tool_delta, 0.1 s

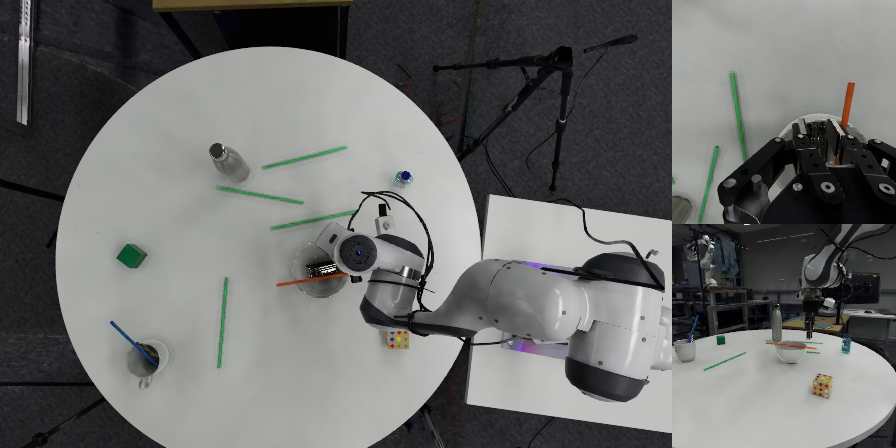R 40 1260 27, -1 100 1, 15 2 -99, 27. Camera 1389, 0 100 9, 100 0 0

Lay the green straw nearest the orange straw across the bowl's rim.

R483424523499500496499
